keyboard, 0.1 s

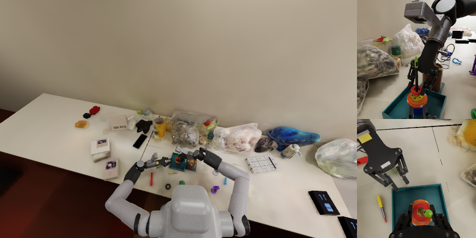R 22 1165 533, -60 76 24, 35 -2 94, 35. L -52 1167 510, 92 25 30, 31 0 -95, 20. Camera 1269, 2 76 65, 100 -2 0

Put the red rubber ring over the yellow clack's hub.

R> f2 x6
